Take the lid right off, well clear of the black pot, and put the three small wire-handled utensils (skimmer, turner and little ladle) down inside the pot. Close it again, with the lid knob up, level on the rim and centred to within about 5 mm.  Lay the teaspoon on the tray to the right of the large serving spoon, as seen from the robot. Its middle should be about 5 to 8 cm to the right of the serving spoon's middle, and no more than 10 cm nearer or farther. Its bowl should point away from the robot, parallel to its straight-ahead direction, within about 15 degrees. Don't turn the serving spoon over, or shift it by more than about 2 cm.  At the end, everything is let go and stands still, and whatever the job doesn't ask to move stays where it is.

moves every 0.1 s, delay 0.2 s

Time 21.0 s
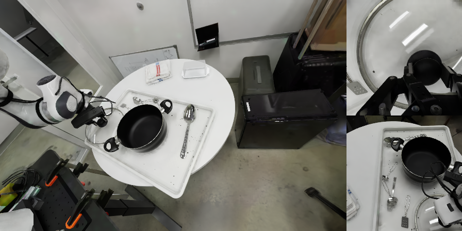C553 R350638353488599506417493445045e369477300

R502498498
R502498498
R502498498
R501498498
R500498498
R499498498
R499498498
R499498498500500500524
R499498498500500500524
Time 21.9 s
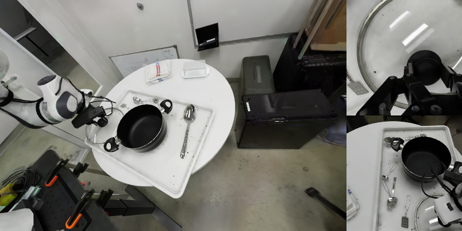C553 R351638353488599506417494445045e369477300

R499498498500500500524
R499499497499500500518
R500500497499500500509
R500502498
R500502498
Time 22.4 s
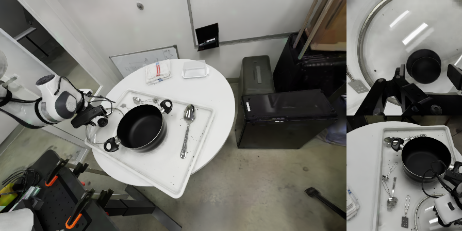C553 R351637353488599507417494445070e369476299

R500502499
hold
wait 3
R502489500
R503477500
R510461504499497499500
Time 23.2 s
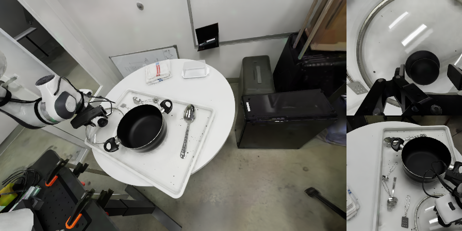C553 R351637352488599506417494445070e369475298

R517449507499494497500
R527455515499492496460
R534467521499491495460
R535481524499491495463
R535493530499491496473
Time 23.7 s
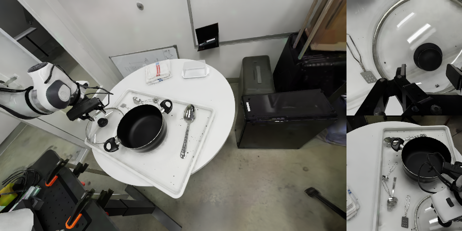C553 R357624356492600504419496441057e371468293

R534501535499491497482
R533506537499491497492
R532516539500490498500
R531525539500490498500
R530531537500490499500
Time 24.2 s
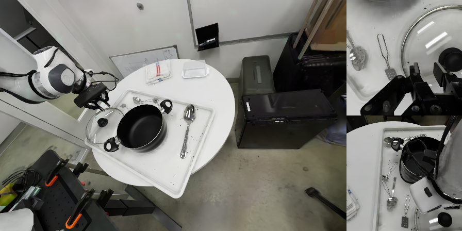C553 R371621365498600501425499434030e374468292

R527537533500490499500
R523538529500491499500
R519537524501492499500
R516533521501494499500
R514528517501494499500
